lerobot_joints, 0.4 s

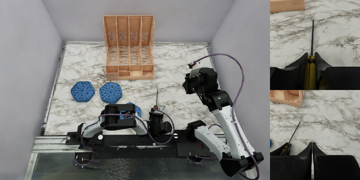R joints 15 41 50 -45 1 0, 222 -245 228, 79 21 -58, 26 -97 0, 0. L joints -89 128 60 34 -77 -35, 173 -115 27, 98 -16 -13, -16 -99 3, 17. Camera -217 57 967, 48 -4 -88, -3 -100 3
{"right_j1.pos": 15.1, "right_j2.pos": 40.8, "right_j3.pos": 50.4, "right_j4.pos": -44.6, "right_j5.pos": 0.9, "right_j6.pos": -0.2, "right_grip.pos": 0, "left_j1.pos": -89.1, "left_j2.pos": 128.5, "left_j3.pos": 59.8, "left_j4.pos": 34.5, "left_j5.pos": -77.1, "left_j6.pos": -34.5, "left_grip.pos": 20}

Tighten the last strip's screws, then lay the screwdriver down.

{"right_j1.pos": 15.1, "right_j2.pos": 40.8, "right_j3.pos": 50.4, "right_j4.pos": -44.6, "right_j5.pos": 0.9, "right_j6.pos": -0.2, "right_grip.pos": 0, "left_j1.pos": -89.3, "left_j2.pos": 129.0, "left_j3.pos": 58.4, "left_j4.pos": 34.7, "left_j5.pos": -77.9, "left_j6.pos": -34.4, "left_grip.pos": 1}
